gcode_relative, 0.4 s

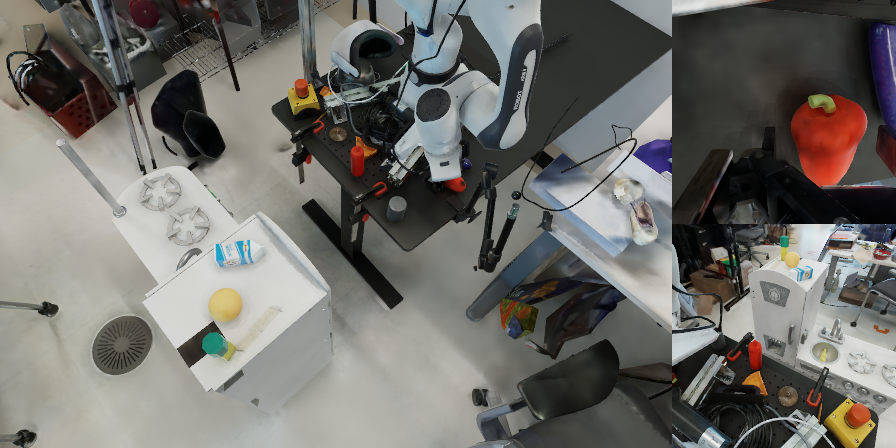R 108 232 576, -33 9 -94, -93 -17 31, 74. Camera 715 552 1535, -27 -36 -89, -80 60 0

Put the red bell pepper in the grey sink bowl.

G91 G1 X0.2 Y-0.3 Z0.2
